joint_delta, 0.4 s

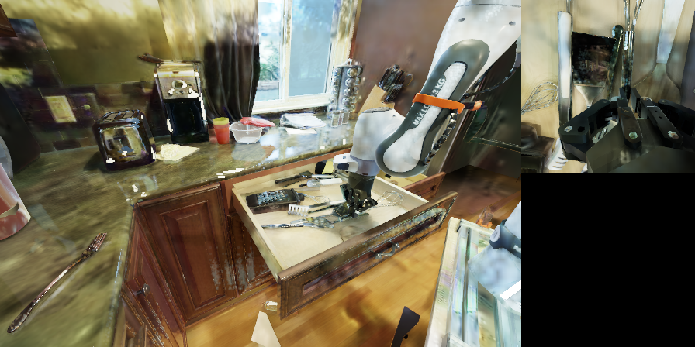R joints 13 4 -11 -163 -1 168 -65, 352 13 -112, -1 -1 -100, -92 39 1, 14. Camera 205 602 336, 62 -62 -48, -72 -70 -3

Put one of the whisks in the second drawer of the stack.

R485319499473443355547486
